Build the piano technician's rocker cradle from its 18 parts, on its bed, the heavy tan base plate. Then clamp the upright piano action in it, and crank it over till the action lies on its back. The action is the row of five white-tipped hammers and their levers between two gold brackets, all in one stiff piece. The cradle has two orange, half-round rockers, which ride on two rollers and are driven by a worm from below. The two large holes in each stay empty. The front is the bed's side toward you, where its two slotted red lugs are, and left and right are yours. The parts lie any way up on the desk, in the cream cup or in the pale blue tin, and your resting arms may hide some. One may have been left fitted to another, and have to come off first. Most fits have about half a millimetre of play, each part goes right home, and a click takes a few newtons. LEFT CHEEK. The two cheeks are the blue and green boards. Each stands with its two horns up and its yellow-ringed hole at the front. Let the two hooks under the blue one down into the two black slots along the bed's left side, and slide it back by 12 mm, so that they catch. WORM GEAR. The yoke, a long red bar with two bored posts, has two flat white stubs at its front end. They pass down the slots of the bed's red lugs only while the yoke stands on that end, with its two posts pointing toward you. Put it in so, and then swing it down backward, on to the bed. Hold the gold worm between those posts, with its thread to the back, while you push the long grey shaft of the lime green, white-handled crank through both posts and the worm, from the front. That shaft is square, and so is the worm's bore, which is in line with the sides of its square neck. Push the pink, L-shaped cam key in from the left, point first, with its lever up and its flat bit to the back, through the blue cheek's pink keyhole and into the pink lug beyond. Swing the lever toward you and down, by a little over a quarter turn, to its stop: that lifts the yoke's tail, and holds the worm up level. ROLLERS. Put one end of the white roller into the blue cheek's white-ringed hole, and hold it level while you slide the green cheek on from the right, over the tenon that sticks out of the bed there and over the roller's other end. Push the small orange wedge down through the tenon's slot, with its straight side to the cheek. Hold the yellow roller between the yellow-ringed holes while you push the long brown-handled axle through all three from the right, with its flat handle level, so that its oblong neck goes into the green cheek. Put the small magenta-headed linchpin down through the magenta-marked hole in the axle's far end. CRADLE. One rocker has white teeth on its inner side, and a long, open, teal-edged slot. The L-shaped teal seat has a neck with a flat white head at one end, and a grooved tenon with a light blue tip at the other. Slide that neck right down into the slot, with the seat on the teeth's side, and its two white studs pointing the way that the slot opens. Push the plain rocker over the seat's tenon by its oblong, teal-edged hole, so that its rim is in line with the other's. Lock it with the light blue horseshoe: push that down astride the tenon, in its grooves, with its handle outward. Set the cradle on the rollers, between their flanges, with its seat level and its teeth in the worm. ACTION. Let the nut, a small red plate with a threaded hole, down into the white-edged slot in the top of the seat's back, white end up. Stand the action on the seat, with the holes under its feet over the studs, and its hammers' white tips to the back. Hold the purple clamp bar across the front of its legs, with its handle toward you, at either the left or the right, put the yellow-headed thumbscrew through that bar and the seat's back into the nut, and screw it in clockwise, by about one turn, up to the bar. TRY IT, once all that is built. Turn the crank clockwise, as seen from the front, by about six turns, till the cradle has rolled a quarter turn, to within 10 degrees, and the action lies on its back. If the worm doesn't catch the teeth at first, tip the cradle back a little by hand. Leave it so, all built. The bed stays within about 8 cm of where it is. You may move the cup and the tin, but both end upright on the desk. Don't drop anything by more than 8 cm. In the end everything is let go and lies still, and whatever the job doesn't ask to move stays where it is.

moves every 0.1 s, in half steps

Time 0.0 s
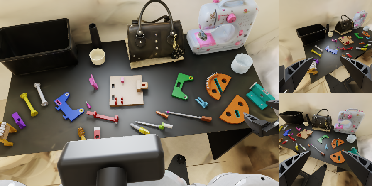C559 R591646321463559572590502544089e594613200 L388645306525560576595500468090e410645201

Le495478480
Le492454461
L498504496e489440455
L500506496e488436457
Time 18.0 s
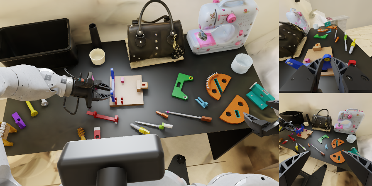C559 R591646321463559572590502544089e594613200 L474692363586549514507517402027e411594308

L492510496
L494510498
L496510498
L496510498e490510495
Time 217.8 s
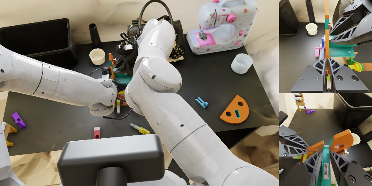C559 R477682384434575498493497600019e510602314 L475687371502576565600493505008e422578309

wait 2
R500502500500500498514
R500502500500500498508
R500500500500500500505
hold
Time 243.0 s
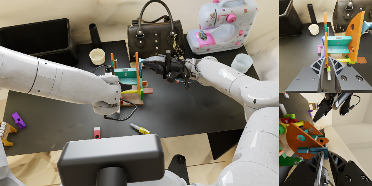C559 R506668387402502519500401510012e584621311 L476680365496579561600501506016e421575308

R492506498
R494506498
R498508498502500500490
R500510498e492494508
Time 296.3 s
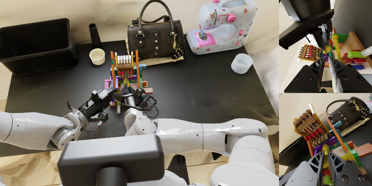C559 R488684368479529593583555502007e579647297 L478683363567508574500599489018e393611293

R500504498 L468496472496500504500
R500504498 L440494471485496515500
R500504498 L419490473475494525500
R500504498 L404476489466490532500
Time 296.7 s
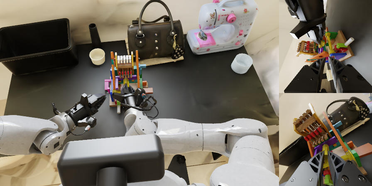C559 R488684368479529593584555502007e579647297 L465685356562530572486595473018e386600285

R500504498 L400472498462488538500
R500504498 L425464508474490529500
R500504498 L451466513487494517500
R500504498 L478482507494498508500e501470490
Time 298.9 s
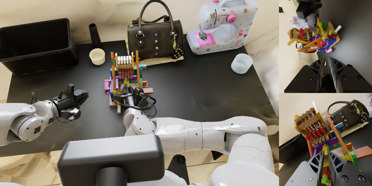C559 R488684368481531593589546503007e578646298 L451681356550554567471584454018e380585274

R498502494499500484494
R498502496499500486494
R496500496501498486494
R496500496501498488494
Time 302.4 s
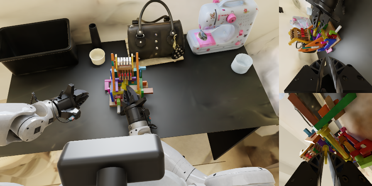C559 R487684367472485595436577493008e564670258 L451681356550554567471584454018e380585274

R502500502500500500515
R500500500500500500511
R500500500
hold
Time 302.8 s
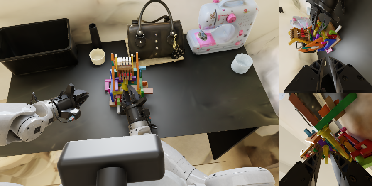C559 R487684368472485595436577493021e564670257 L451681356550554567471584454018e380585274

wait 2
R502500492
R505502482
R508506470503504484500
R508506464508506470500
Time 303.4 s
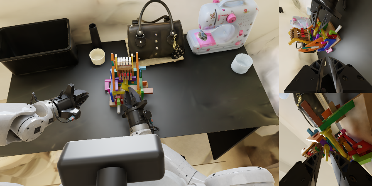C559 R489684364473486595442581496021e566670256 L451681356550554567471584454018e380585274

R502502468511510445500
R501500476514514423500
R497494478515514413500
R495494476515514407500
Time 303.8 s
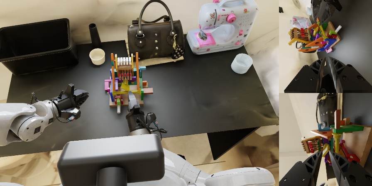C559 R490685359478492597498600508021e572667259 L451681356550554567471584454018e380585274

R494490472515512407500
R492490469515510407500
R502494470514514395500
R508488470517518379500
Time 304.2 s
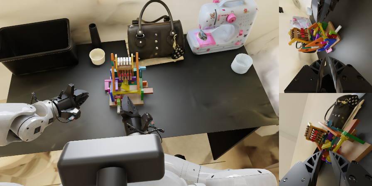C559 R487685354476497597547587515021e575666265 L451681356550554567471584454018e380585274

R518482473522520363500e484514457
R529480476524524351500e480514461
R539474488527528347500e481510483
R538470498526524353500e480506507
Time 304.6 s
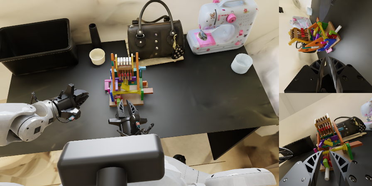C559 R487686351482505598595525516021e572667262 L451681356550554567471584454018e380585274

R524470509522516367500
R507478518513508379500
R496488530506502394500
R494494540503500404500
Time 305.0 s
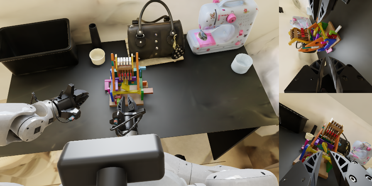C559 R489683355493508599582443511021e569667269 L451681356550554567471584454018e380585274

R494496534504500434500
R493498526502498460500
R493502512499498482500
R496500504
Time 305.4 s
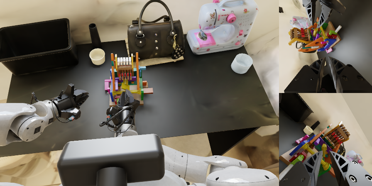C559 R489682360495509599564424510021e567666275 L451681356550554567471584454018e380585274

hold
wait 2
R496504504496506498500
R495504510492512496500
R495502520492518496500
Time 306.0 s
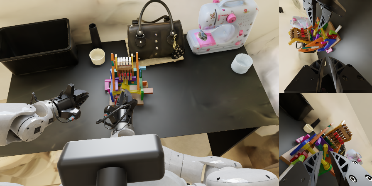C559 R488683361500513599563423510021e562667275 L451681356550554567471584454018e380585274

R497504526490520495500
R497504524494512498500
R501502520498506500500
R503502516
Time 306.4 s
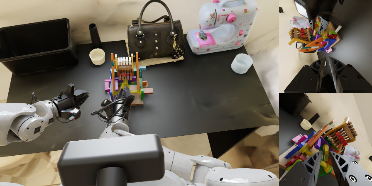C559 R488684365508517598562422508021e556668276 L451681356550554567471584454018e380585274

R501500512
R502500506
R502500504
R500500504500500500479
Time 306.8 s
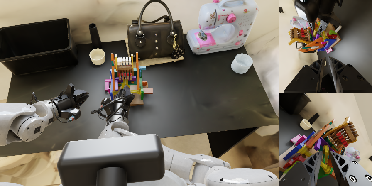C559 R488684366509517598562422508014e555668276 L451681356550554567471584454018e380585274

R500500502500500500479
R500500502500500500492
R500500502500500500494
R500500500500500500494
R500500500500500500494
R502500500499500514494
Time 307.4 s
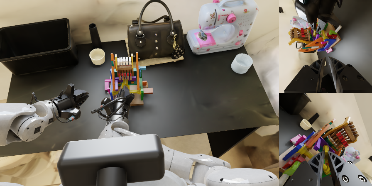C559 R488684367508517598564423508007e555668276 L451681356550554567471584454018e380585274

R502500502496502528494
R504500502495502556494
R502500500496504578494
R504500500495506586494
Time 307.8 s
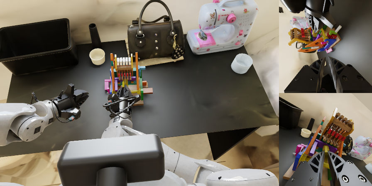C559 R488684367501522598591460508007e558669271 L451681356550554567471584454018e380585274

R504500500493508592494
R504500500493508594494
R504500500495508594494e520502465
R504502500495508592494e520502467
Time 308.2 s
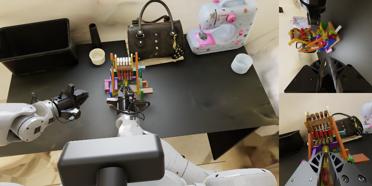C559 R487684367490523597595530503007e561670263 L451681356550554567471584454018e380585274

R504500500495508590494
R504502500495508590494
R504502500495508592494
R504502500495508594494
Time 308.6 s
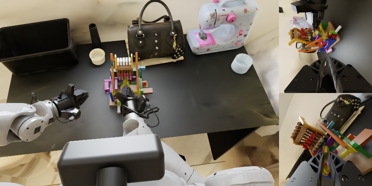C559 R487684368481516597553585496007e561671254 L451681356550554567471584454018e380585274

R504502500495508592494
R504502500495510590494e476504467
R502502500495510590494e466504466
R502502502496506578494
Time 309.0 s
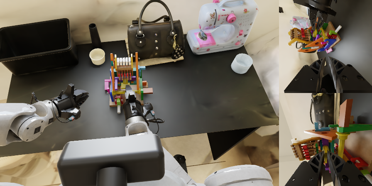C559 R487684368479506598488599492007e555672246 L451681356550554567471584454018e380585274

R502500502496506568494
R502500500495506554494
R502502500496504544494
R502500500498504538494
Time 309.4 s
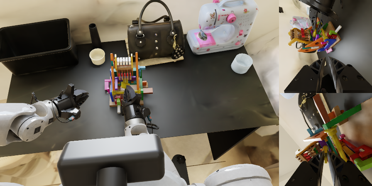C559 R488684368481500598451586490007e548672242 L451681356550554567471584454018e380585274

R502500500498504534494
R500500500499502524494
R500500500499502516494
R500500500500500508494
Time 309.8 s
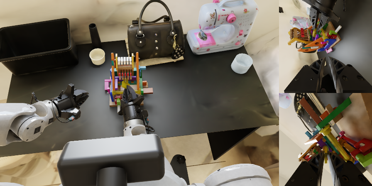C559 R488684368483498598437577491007e544671240 L451681356550554567471584454018e380585274

hold
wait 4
R500502500500500498494
R502502498500500496494
hold
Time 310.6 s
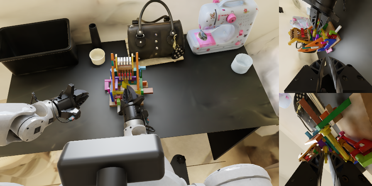C559 R488684368482498598438578490007e544671240 L451681356550554567471584454018e380585274

hold
R500500500500502498515
R500500500500502498515
R500498500500500500511
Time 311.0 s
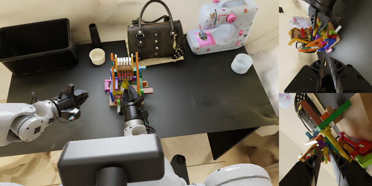C559 R488684368483498599439578491020e544671240 L451681356550554567471584454018e380585274

hold
hold
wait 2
R500502494
R503502488
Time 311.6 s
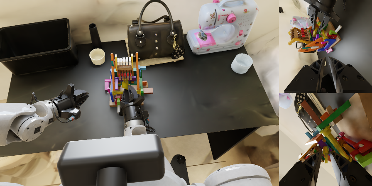C559 R488684367483499599439578490021e545671239 L451681356550554567471584454018e381584274

R515504475498500498500 L506488498502502506504
R526504463496500498500 L512476495503504512500
R549504451482498497500 L535470488508514531506
R569500444470496494500 L551470481511522547505
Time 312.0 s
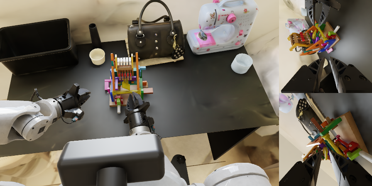C559 R495686359481509598440578481021e552669232 L454678354544560567454579459024e384579277

R596486461458494492500 L576494472511532561506
R607480478448492491500 L586518469512538571500
R616466511449492489500e607486548 L592554461506542568500
R614466533447492489500e608492604 L586580459500540562500
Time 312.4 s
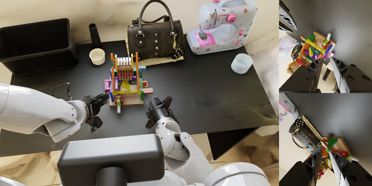C559 R516686355477550584447566446021e571664233 L469683349527573563415549480029e406570297

R609460548451492487500 L568590468499534548500
R603462550455494487500 L556590475500528536500e638536570
R580470541469496490500 L531570484499516524500e594536543
R558478529480498493500e528478564 L519550487497508512500
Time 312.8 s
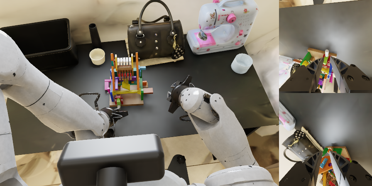C559 R532681361477573565454551427021e587660255 L478697344519579559404528494029e430574310

R527494512488500497500e505494526 L506524498
R512494509 L502508498
hold
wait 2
L502506506
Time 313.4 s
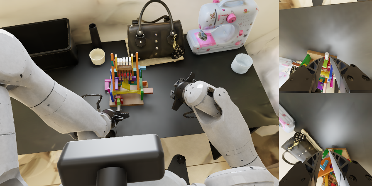C559 R535680363478576561455547424021e587659259 L479700344519579558404527495029e432577311

L503514510
L505524518
L507532522
L507532520
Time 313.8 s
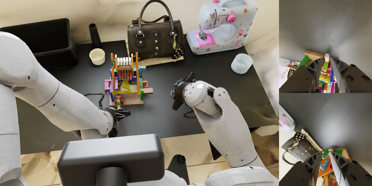C559 R535680363478576561455547424021e587659259 L480705348519579559404527494029e433581313

L505528514
L504520508
L502514506
L500508504
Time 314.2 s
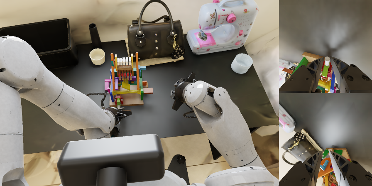C559 R535680363478576561455547424021e587659259 L480708350519579559404527494029e434584314

L500506502
L500504500500502502480
L500502498500502502480
L500502500500500500490
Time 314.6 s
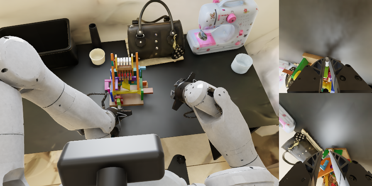C559 R535680363478576561455547424021e587659259 L481708351519579558404526495014e435584314

hold
hold
hold
L498500500500500500505
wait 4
L492500500
L486498499
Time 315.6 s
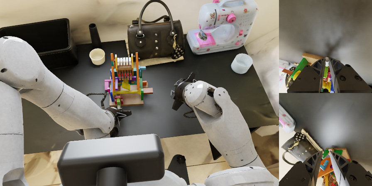C559 R535680363478576561455547424021e587659259 L480709351519579558404527495014e434584314

L476492499
L470488498
L474476501
L478466501
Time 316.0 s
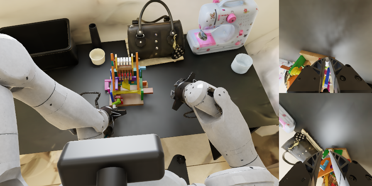C559 R535680363478576561455547424021e587659259 L475705350519579558404527495014e431580312

L490460501
L500456502
L516458505
L526462505
